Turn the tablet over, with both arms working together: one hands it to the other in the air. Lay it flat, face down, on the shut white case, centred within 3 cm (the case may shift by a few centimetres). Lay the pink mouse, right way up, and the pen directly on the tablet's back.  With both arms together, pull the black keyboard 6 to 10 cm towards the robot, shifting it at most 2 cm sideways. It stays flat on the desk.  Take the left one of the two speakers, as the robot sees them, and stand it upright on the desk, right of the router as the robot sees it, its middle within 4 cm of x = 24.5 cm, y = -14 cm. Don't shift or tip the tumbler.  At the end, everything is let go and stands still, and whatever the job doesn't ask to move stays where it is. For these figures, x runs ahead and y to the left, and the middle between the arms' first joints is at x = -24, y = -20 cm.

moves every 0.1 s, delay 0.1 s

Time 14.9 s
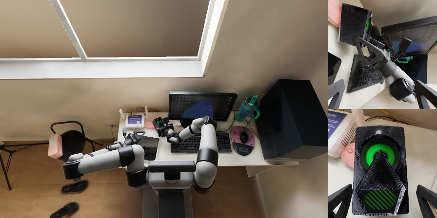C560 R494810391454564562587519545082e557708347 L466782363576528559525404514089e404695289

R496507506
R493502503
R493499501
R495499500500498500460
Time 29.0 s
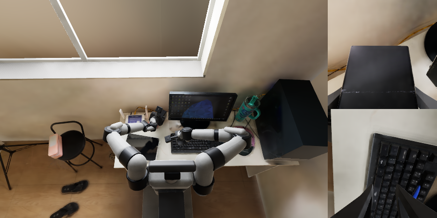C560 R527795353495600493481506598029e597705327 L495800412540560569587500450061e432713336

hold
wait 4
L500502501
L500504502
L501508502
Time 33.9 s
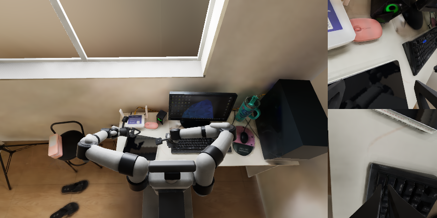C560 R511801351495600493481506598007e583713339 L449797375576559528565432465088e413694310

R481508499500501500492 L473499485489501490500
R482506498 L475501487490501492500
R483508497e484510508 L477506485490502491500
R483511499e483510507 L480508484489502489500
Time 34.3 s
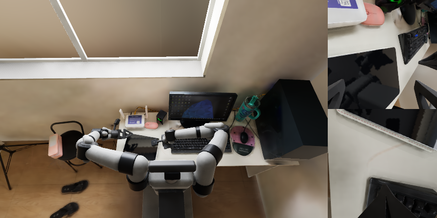C560 R504804350495600493481506598000e577720342 L438796369583552520555421475088e413697311

R485510499 L482510485490501492500
R488510495 L487512487492501494500
R492509496 L492511491494502494500
R494509497 L493511492494501494500
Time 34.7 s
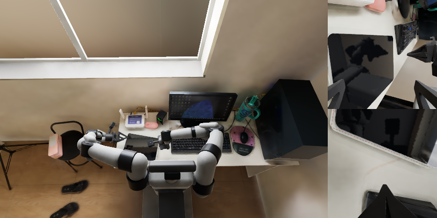C560 R498808350494600493481506598000e572723345 L430800363589545512546413484088e413703314

R495507498 L495510493494501495500
R496506499e493500502 L496508494496501496500
R498504499e494497503 L499505497497500497500e498511500
R498503498 L499504498498500497500e497509499
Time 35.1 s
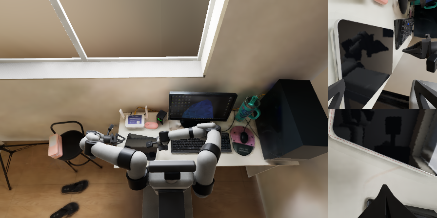C560 R496811348494600492482507598000e569726345 L427803361591540508541409489088e414709317

R497501501 L498504496498500497500
R498503500 L497506492497500498500
R497503499 L497505495497500498500
R497503499 L499504497497500498500
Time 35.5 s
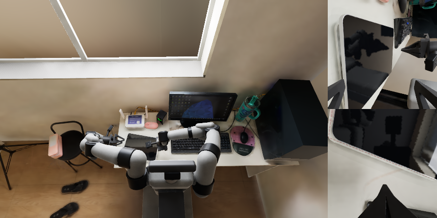C560 R495811349495600493482506598000e568726346 L426805359592538507539408492088e414712317

R498502500e496496502 L500504498
Re497495502 L501502500
hold
hold
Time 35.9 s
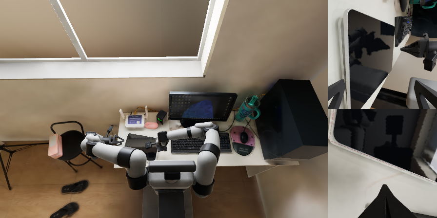C560 R494813348495600492482507598000e566726346 L425806359592538507538408494088e414713318

L502499501
hold
R498502500 L503502500
R498504500 L504505500
R496509500 L507511500
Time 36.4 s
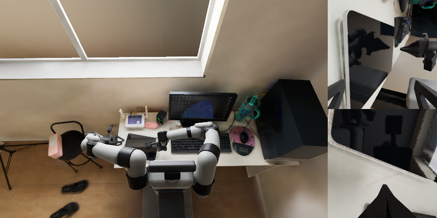C560 R494813348495600492482506598000e566726346 L426806359593537507537407494088e414714318

R495512500 L509515500
R495514498 L507515500
R493513499 L505512501501499500500
R492510501 L502506502
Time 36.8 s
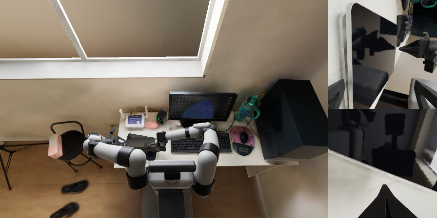C560 R492817349495600492482507598000e563728346 L429811358593536506536407495088e415717319

R490508501e489502502 L500503501
R489505502e488500503 L499501502
R489503500 L499501502
R491501500 L499501502e496501496
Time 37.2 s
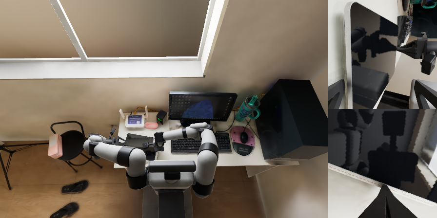C560 R489820350495600493482506598000e559729347 L429812358593536506536407495088e415718319

R492501499 L499501502e495501496
R494501500 L499501497
R494501499 L500502496
R493500499
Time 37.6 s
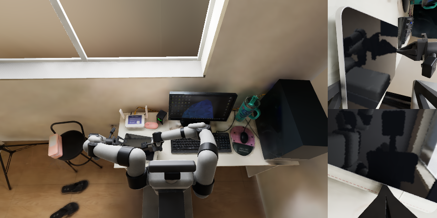C560 R486820350495600494481505598000e557730347 L429812359593536507537407493088e414718319

R494500499
R495499500
R495499500
R495499500
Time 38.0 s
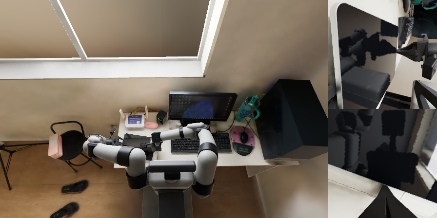C560 R485820350495600493481505598000e555730347 L429812358593536507537407494088e414718318

R496499500
R497499500 L502499501
R498499500
R497499500
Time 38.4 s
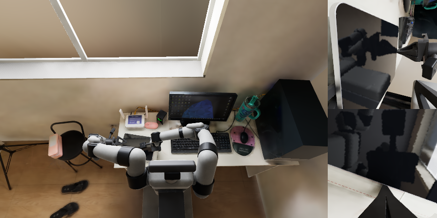C560 R484820350495600493481506598000e555730347 L429812358593537508537407494089e414718318

R498499499
R498499499
hold
L501500500500500500472
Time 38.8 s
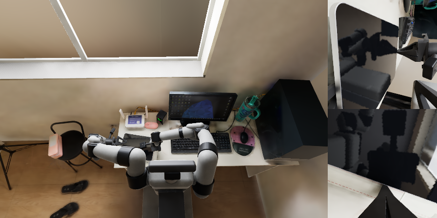C560 R484820350495600493482506598000e555730347 L429812358593537508537407494089e414718318

L500500500500500500472
L501499500500500499484
L502499501
hold
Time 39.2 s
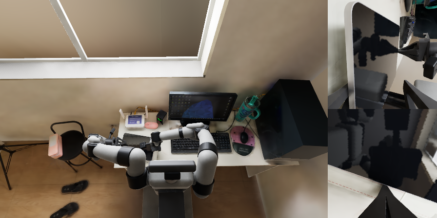C560 R484820350495600493482507598000e555731347 L428812358592538507538408494060e414718318

hold
hold
hold
L500497500499500498485
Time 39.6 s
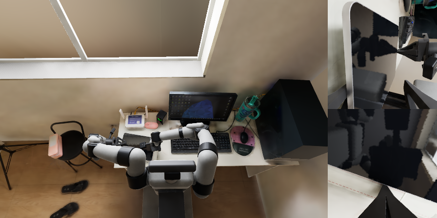C560 R484820350495600492482507598000e555731347 L429812358593537507537407494061e414718318

L501495499499499496485
L502492499499499492486
L502489498498498490495
L501492497498499492493
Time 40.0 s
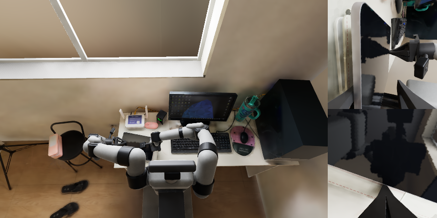C560 R484820350495600492482507598000e555731347 L430809358596528508529404495042e414719319

L502495498498500495500
R502499500 L499499499499500499469
R504498500 L497500499500500501471e495501495
R512491499500500501514 L496501499500500501477e494501494
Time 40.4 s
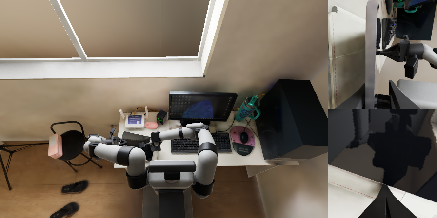C560 R483820350495600492482507598000e555730347 L432807358597521508521402497015e414720319

R520486498500500501507e519482500 L496502497499499501493
R527485500499502503510e531479497 L496498496499499501494
R531486502499503506505 L495492498500500502494
R531489499497504510513 L496482501
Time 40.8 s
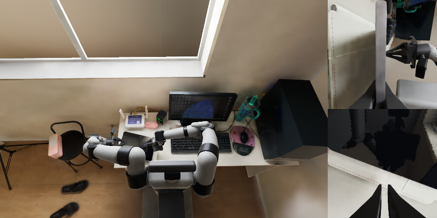C560 R487813348487599491480506598009e564725347 L432807357597521508521402498007e413720317

R527490500496505514510 L497475502503499501494
R526491502496506515515 L501473502508499500494
R527492502496506515511 L503476500512500500494
R526492501496505516516 L507480498515500500494
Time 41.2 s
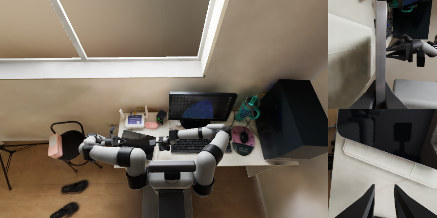C560 R494808346464592485483509598026e582719339 L433798357598520509521402492007e410713313

R525492500496505516511 L509482496517500500494e488484475
R526492499495505515515 L511482497518500499494e489486476
R525492497495505515511 L509482497519500499494
R524492499495505516506 L509484495518499499494
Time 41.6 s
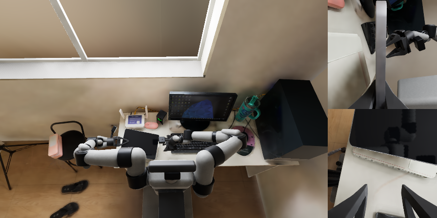C560 R501803347440578483486511598045e596714328 L439792356598515512518407469007e407707305

R523493499495505516500 L510483496518499499494
R524495502495505515500 L512485495517500499494
R524495503494505515500 L513486495517500499494
R522493504494505516500 L515488496518500499494
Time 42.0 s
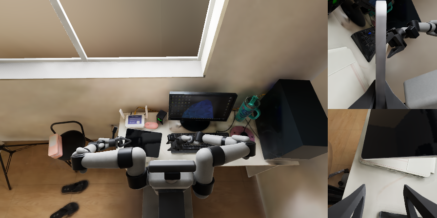C560 R507797347421559482487513598048e604713318 L445785354598509515516417446007e406703300

R521493503494505517500 L515490496518499499494
R522494503494505516500 L517492494518500499494
R521495503493505516500 L518492493518500499494
R520494504493505517500 L518492494518500499494
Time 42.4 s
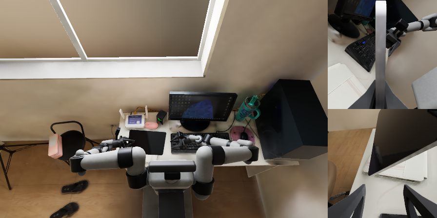C560 R513792349408534483488516598048e607716314 L452781352599503516514433427007e405703297

R520493503494505517500 L518492494518500499494
R519494502494504516500 L518493494517500499494
R517496502494503513500 L516493495515500499494
R513498501496503509500 L513494497511500499494
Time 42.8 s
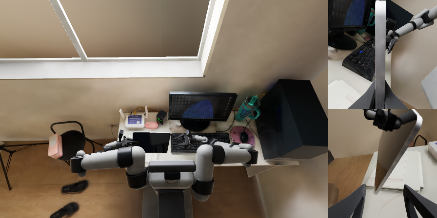C560 R519788351401509486488520597048e608722311 L459779349599497516513452413007e405705297

R510497501497502508500 L511495498510500499494
R510498501496502507500 L510495499509500500494
R509499502497502506500 L509496499508500500494
R507499500497501505500 L507495499507500500494
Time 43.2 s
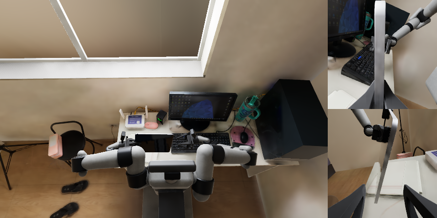C560 R523785352401496489488523597048e608725310 L463777348599494515512463408007e405707298

R506500500498501504500 L506496500506500499494
R505500500498501502500 L505496500504500499494
R505500500498501503500 L505497500504500500494
R506499501498501504500 L505496500506500500494
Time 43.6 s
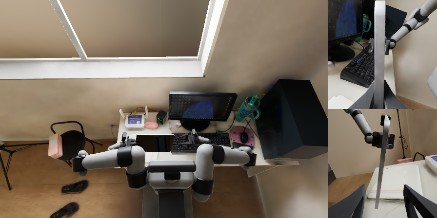C560 R524784353401490490488523596048e608727310 L465777347599493514511468406007e405708298

R506500501498501503500 L506495500506499499494
R504501500 L504497500504499500494
R503502500 L502498501
R503502500 L501497502
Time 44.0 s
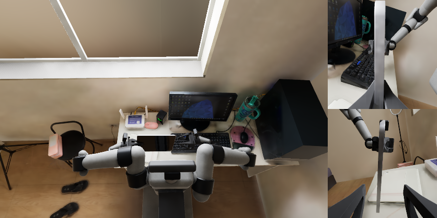C560 R525784353401486491487524596048e608728310 L466776347599492513511472405007e405708298

R503502499 L501497502
R502501499 L501497502
L501497502
L501497501
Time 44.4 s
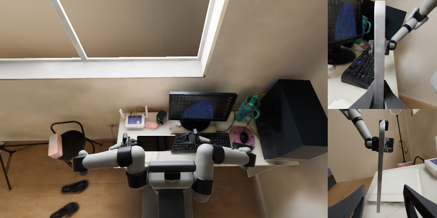C560 R525784353401485491488524596048e608728310 L467776347599492514511472405007e405708298

hold
hold
hold
hold
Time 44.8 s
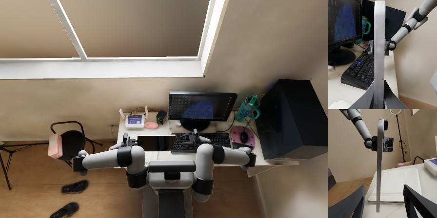C560 R526784353401486491488524596048e608728309 L467776347599492514511473404007e405708298

hold
R498502497498500501500
R495504494
R489505491497500501500
R483504489496501501500
R474500492
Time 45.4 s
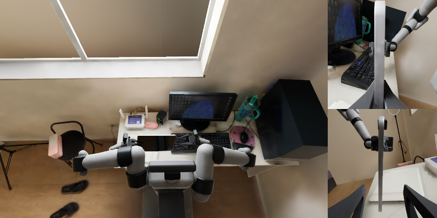C560 R524785352401485493489527596048e608729309 L467776347599492514511473404007e405708298

R468496494
R469495497
R471495497
R480496499
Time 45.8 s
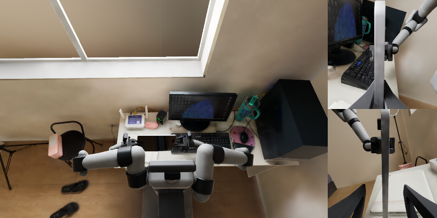C560 R513785349401484494490530595048e606732310 L467776347599492514511473404007e405708298

R487497498
R494500498501499499469
R496500497501499499469
R497500498500499500482
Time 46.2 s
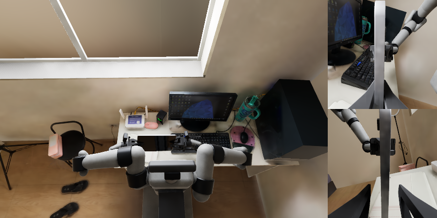C560 R510784349401484494489529595026e606732311 L467776347599492514511473404007e405708298

R497500498
R497500499
R498500499
R498500499
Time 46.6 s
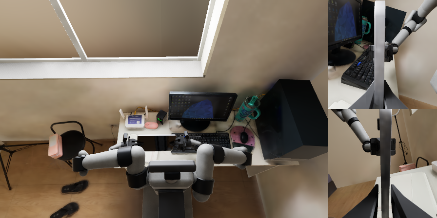C560 R509784349402484494489529595016e605733312 L467776347599492514511473404007e405708298

R499500499500500500484
R499500499500500500484
R500500499500500500493
R500500499500500500493
